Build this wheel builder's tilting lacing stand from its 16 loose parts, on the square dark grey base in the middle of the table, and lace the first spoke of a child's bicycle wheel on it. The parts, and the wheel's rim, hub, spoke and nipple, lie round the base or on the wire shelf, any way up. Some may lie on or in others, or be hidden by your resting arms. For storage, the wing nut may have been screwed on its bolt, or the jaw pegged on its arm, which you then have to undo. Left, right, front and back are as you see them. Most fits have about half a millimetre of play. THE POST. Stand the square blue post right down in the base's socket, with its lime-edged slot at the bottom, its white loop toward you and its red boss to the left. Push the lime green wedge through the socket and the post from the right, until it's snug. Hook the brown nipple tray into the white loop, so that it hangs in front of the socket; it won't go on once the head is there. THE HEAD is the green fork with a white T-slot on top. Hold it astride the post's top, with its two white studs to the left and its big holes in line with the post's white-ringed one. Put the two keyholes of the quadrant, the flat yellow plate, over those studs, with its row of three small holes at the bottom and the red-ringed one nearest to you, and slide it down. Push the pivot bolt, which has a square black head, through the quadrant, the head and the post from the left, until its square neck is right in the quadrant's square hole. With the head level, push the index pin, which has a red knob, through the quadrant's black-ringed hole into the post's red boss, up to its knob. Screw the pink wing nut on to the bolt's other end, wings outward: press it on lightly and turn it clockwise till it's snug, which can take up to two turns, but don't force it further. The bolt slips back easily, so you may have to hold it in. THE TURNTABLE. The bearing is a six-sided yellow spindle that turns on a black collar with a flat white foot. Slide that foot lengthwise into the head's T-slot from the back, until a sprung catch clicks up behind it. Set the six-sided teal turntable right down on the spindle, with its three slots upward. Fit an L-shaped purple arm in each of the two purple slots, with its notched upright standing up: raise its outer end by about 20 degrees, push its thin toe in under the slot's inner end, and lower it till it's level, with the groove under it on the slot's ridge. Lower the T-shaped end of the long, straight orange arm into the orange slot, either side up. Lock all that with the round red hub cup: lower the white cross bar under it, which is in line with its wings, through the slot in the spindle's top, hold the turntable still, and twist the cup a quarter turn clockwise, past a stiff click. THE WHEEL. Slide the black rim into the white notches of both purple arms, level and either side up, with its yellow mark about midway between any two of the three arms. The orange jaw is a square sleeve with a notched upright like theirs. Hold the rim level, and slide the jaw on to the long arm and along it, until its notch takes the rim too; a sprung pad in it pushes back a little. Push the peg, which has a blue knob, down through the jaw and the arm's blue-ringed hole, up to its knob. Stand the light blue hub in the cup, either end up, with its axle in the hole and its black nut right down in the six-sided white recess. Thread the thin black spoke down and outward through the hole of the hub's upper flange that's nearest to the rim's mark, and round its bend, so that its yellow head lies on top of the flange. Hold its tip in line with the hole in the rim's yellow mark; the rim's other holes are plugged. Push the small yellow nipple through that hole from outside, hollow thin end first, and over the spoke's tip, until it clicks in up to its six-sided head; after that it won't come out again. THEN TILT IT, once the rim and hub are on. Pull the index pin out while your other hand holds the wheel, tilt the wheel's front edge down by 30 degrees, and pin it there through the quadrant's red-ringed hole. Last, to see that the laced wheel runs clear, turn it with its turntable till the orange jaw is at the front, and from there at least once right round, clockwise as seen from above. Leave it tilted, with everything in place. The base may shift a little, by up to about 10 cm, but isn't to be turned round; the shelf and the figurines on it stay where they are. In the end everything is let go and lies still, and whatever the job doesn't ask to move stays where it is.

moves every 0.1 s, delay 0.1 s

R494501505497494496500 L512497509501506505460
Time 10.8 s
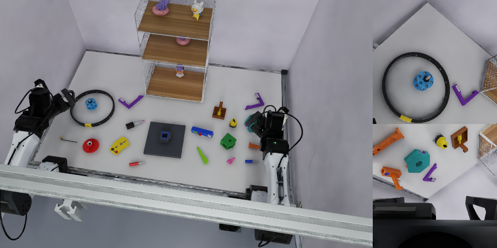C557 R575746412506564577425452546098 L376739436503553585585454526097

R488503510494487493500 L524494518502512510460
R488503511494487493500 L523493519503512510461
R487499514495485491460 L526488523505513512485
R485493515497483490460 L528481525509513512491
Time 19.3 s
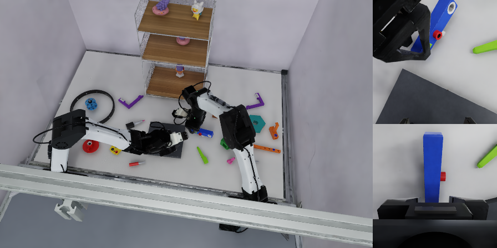C557 R509794433491600502461499408045 L491782412557564552530542414044

R505509500501503497500
R505510500501502497500
R505513500500502497500
R505515499500502497500
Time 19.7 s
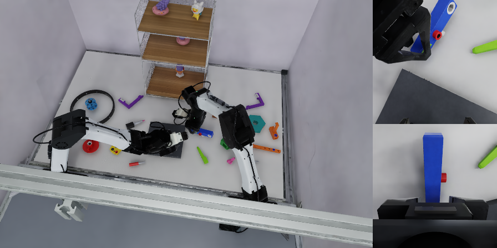C557 R509795433492600502460499408045 L491782412557564551530542414044

R506514499500502497500
R505510499500502497500
R506508498501502497500
R506508498500502497500
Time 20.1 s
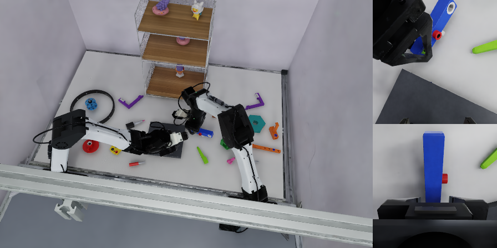C557 R509797434493600502460499408045 L491782412557564551530542414044

R506507498500502497500
R506507498500502497500
R505507498
R504505498
R502502500
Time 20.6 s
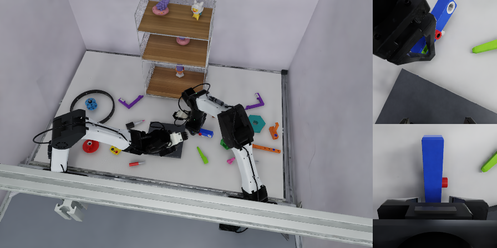C557 R510798433495600501459499409045 L491782412557564551530542414044

hold
hold
hold
hold
R501500497499500500460 L499502498499500501500
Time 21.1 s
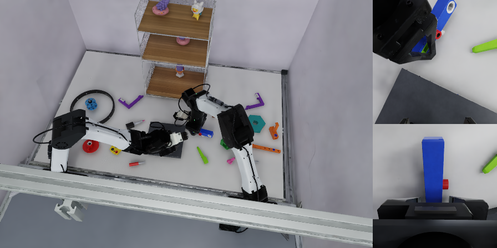C557 R510798433495600502459500409045 L490782412557564551530542414044

R503500494497501499460 L497504497498501502500
R503488493497504499472 L486498505496499503500
R502475492497507500479 L475491514494497503500
R502464492497508500479 L467484520492495503500
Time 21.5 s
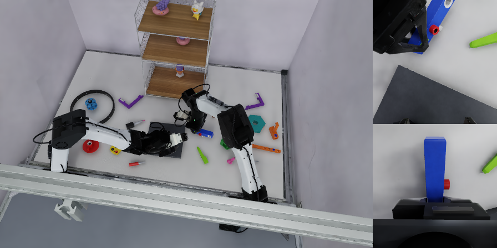C557 R511798433496600501457500410022 L489784412555567550528541413044

R499458495498512502479 L462470526492493499500
R495454499500515504490 L464461525493492496500
R494455499501518505490 L464462520493492496500
R494457498501519505490 L462468516492492497500
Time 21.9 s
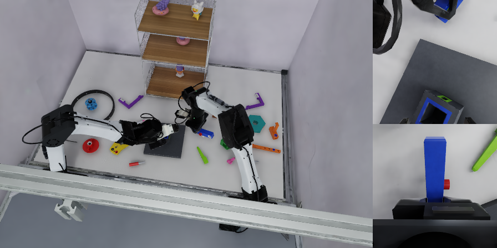C557 R512794432498600498447497415022 L477780419550572548532537413044

R494457497501520506490 L458473515492492498500
R493458496501520507490 L455476514491492498500
R493459495501520507490 L455476511491491497500
R493459495501519507490 L455476509491491497500
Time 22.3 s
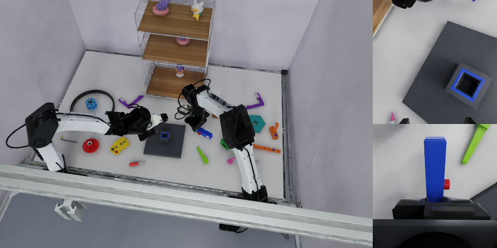C557 R511790431497600497433496426022 L465773425546575547539531413044

R493460496501519506490 L455477506491491497500
R492460496501519506490 L453480503491491497500
R492460496501519506490 L452482501491491497500
R493460494500519506490 L452484498490491497500
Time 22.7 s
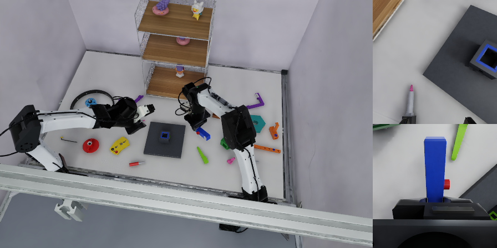C557 R511787430495600496421494439022 L452768428543578546547524415044

R494459494500519507490 L452485495490491497500
R494459494500519507490 L452487492490491496500
R494459494500518507490 L452489489490491497500
R494459494500518506490 L452491486489490496500
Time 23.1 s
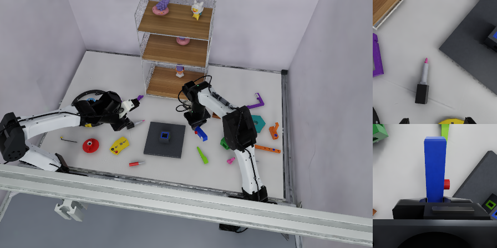C557 R510783428494600495411492454022 L437764428541580544555516418044

R495460493500518506490 L454492483489490496500
R495460493500519506490 L454495480488490496500
R495460491500519506490 L454495480490489495500
R495459491500520506490 L454495481492488495500
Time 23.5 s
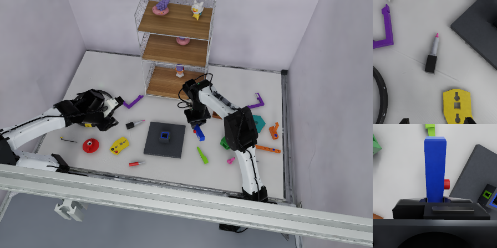C557 R510780427492599494405491471022 L423761424539582541564508423044

R495460492500518506490 L458495482494489495500
R495459491499520506490 L482489495500496501500
R495459490499522506490 L505484509505503508500
R495462491499518506490 L515486513506505509500
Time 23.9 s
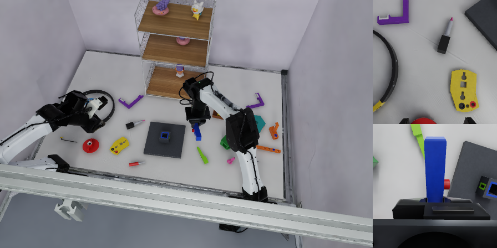C557 R510776426490599493401490489022 L412758421538582543571504430044

R496461490499518506490 L523480521511507513500
R495459491500518507490 L524475525516507514500
R496463493501513506490 L533465527520509515500
R496466494503506506490 L537465529521510515500
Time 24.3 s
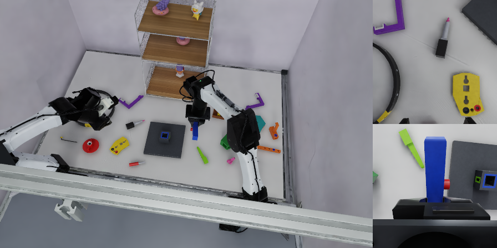C557 R509772424488599493401489506022 L419758424530585542563516424044

R496469496503502506490 L525473523517506512500
R496473496503500506490 L525476519517506511500
R496474496503500505490 L529474517517506511500
R496474497503500505490 L529474514516506509500
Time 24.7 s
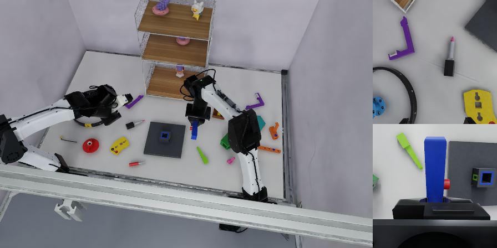C557 R509770424487599493401488510022 L430754429523583550551534421044

R496476497503500505490 L534476512516507509500
R497482498502499504490 L532478511517506510500
R499493498 L531477510516506508500
R500502499 L536477507517506509500
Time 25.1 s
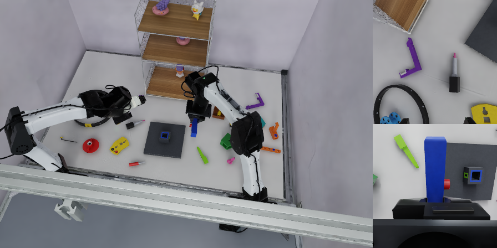C557 R508762423482598497402482509022 L443751431520579558537549421044

R500507500 L536478505517506509500
R500507501 L535477505517505508500
R500507501 L537479500517506508500
R500507501 L536480498517506508500
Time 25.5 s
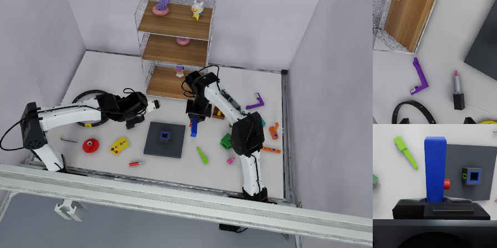C557 R508762423482598496402482510022 L454750430518575564526559423044

R500507501 L535479497517505507500
R500506501 L536481494517505507500
R500506501 L535482492518505507500
R500506501 L535482490518505507500
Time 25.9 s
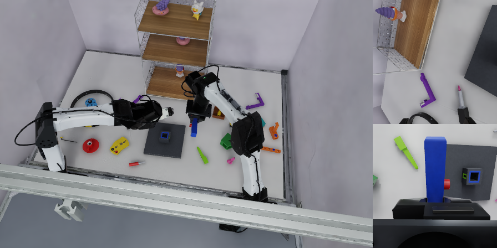C557 R508762423482598496402482509022 L466749427518569570514569429044

R500505501 L535482486518505507500
R500503501 L535482484518505506500
L534483483519505506500
L532485480518504506500
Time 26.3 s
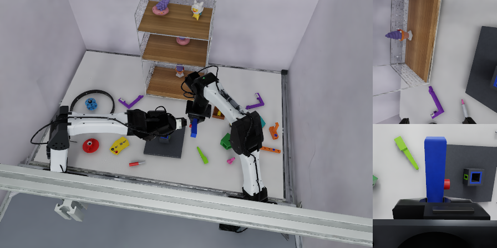C557 R508764423483598495402483509022 L480750420521560577501579438044

L531486478518504505500
L531486477518504504500
L519484486514502503500
L518484484514502502500
